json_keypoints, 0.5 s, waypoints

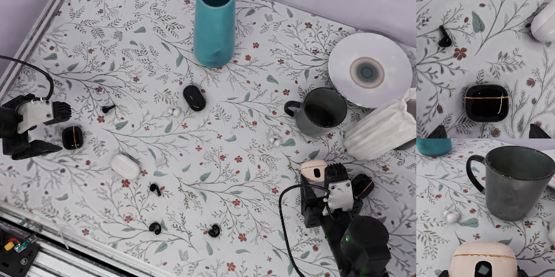R 375 -181 59, 77 47 -43, 53 -85 4, 54. L 259 361 69, 27 -41 -87, -84 -55 1, 69. Camera 185 -14 757, 25 10 -96, 37 -93 0
{"right": {"points": [282.1, -236.8, 110.1, 355.2, -149.5, 57.2, 394.4, -211.9, 59.8]}, "left": {"points": [226.7, 410.7, 173.2, 221.5, 336.5, 69.0, 295.9, 385.3, 68.6]}}

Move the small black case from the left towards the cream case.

{"right": {"points": [278.3, -238.1, 107.7, 347.9, -149.1, 54.4, 387.0, -206.5, 54.8]}, "left": {"points": [226.7, 410.7, 173.2, 221.0, 336.2, 69.1, 296.4, 385.6, 68.6]}}
